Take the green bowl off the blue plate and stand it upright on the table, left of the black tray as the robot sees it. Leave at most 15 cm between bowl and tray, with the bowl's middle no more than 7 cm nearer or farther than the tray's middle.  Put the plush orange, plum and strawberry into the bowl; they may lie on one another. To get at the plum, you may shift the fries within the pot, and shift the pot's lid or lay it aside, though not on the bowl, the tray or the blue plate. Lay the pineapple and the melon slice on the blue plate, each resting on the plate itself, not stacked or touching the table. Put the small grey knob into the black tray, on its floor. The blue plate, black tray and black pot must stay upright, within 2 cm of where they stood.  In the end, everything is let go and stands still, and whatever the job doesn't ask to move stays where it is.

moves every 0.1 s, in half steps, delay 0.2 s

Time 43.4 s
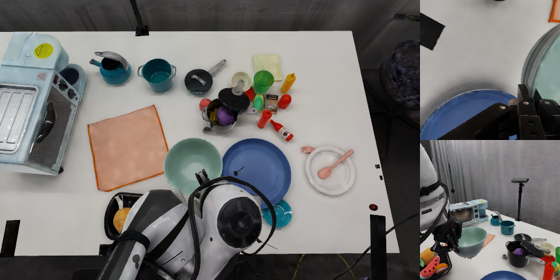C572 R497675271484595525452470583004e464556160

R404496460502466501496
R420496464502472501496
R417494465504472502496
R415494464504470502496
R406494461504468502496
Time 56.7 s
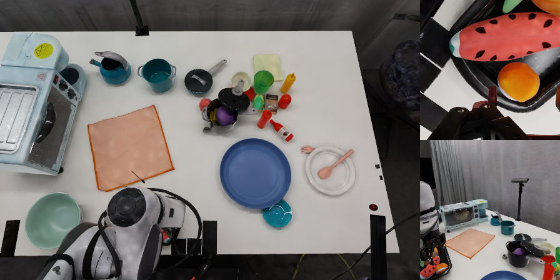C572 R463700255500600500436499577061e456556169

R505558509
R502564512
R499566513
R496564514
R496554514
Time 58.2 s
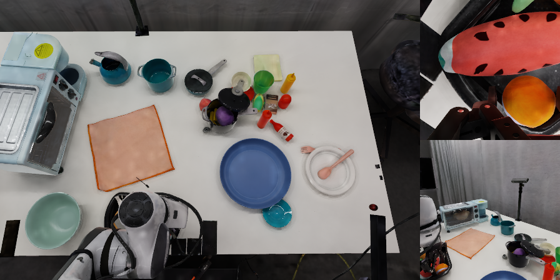C572 R464714255500600500436500576059e461559183

R501502503500500500460
R500500500500498500460
R501500498500498500460
R501498498500498500460
hold
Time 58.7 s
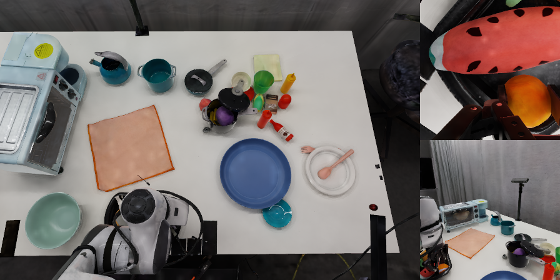C572 R464715256500600500436500577043e462559185

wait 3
R499488497
R499476497
R499444497
R499412497
R498376495
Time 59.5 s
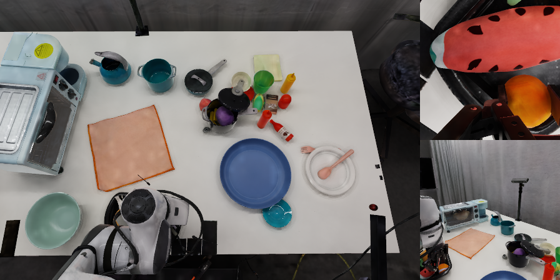C572 R464714256500600500435500576043e462559183

R495350496
R493364491
R488388486
R488430482
R488462482
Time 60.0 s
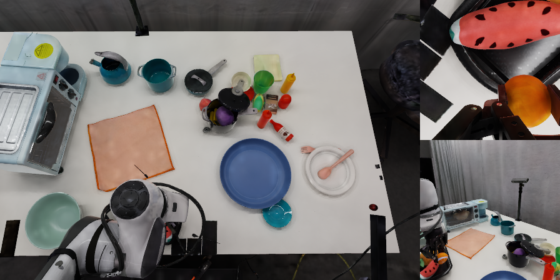C572 R466698258501600500435500576043e457556169

R487484484
R487494484496502505490
R486496486496502505490
R488494488
R492492492
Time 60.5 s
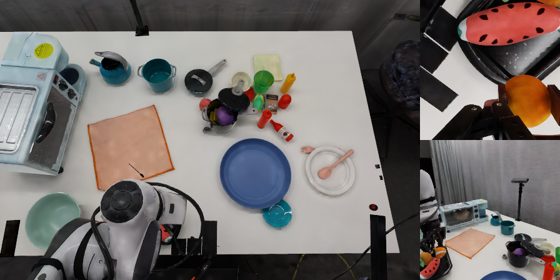C572 R465690257501600501435500576043e454556160

R495492496
R499494497
hold
hold
hold
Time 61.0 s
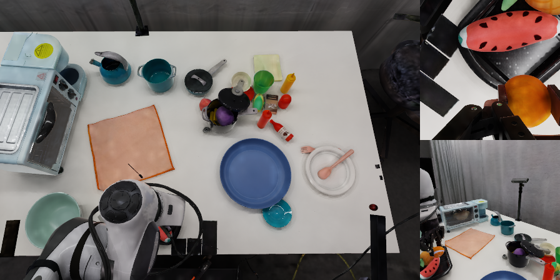C572 R464689256500600500435500576043e454556159

hold
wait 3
R489500500502494501490
R478496500502488501490
R452488495502476501490
R428480490501464498490
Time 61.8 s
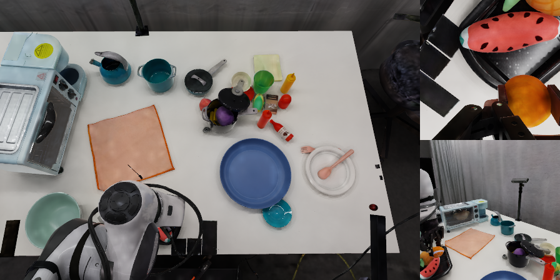C572 R464689255499600500434500575043e454556158

R441482490501470498490
R432480487501468498490
R428480485500464500490
R439484485500468500490
R430484486500466500490
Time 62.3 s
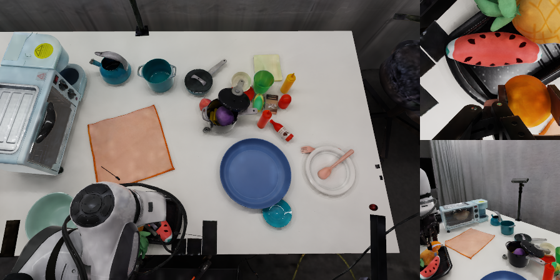C572 R452687254499600500421500562043e453556155

R424484485500464500490
R430486486500468500490
R421488486501466498490
R417488487501464498490
R418490489500466500490
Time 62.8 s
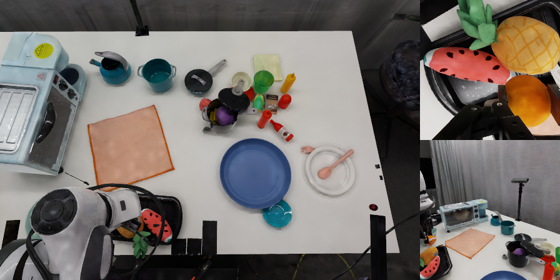C572 R439685252499600500410499543043e453557151

R413490490500466500490
R410490493498466499490
R406492491498466499490
R399496492497466501490
R396500493497468501490
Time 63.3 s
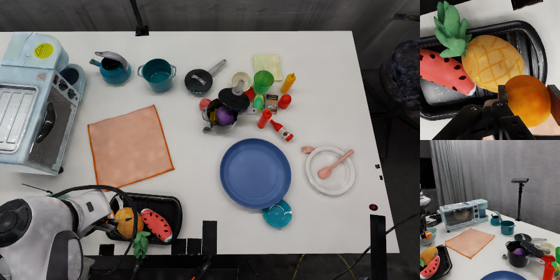C572 R424683248500600501402500522043e453557149

R394504495496468500490
R418504498496476500490
R418506500496478500490
R414506499496478500490
R403504498496474500490
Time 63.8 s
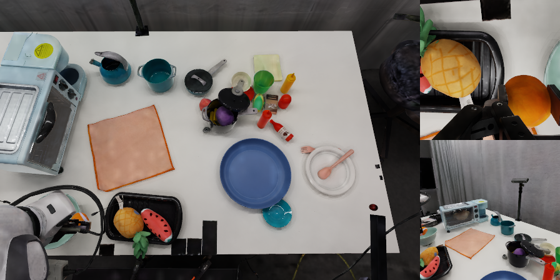C572 R407683245500600501400500503043e452557151

R421504502497480501490
R419506501498480499490
R417510502498480499490
R417512502499482497490
R420536505499484497490
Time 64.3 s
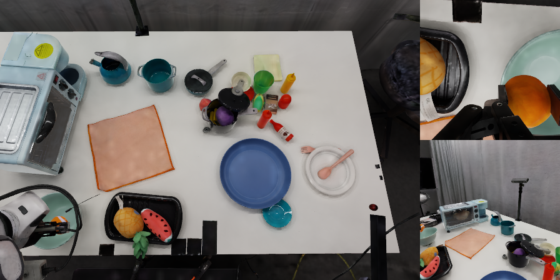C572 R393683242499600500400499490043e450557157

R427558508499490497490
R445580512
R460594513
R471590516
R478580517
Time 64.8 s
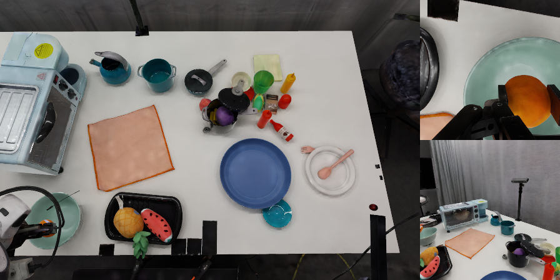C572 R383689240500600499402500481043e447557166

R482570516
R486560518
R488550519
R488544519
R488538519
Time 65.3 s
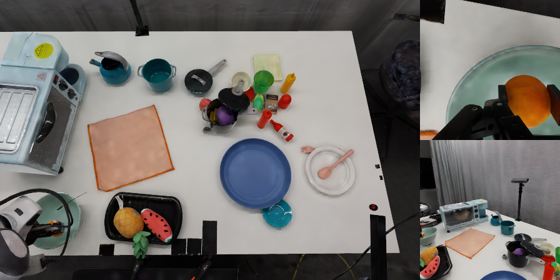C572 R381701240501600498402500480043e445559179

R487534516
R485530515
R485528515
R485528515
R483528515
